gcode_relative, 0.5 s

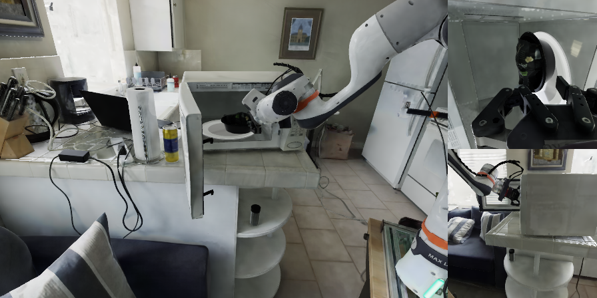R 652 -210 155, 58 -70 -41, -26 32 -91, 49. Camera 288 680 440, 44 -80 -41, -87 -49 2

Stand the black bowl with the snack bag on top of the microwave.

G91 G1 X29.3 Y-26.9 Z-30.1 A0.3 B0.0 C-0.1 S35.0
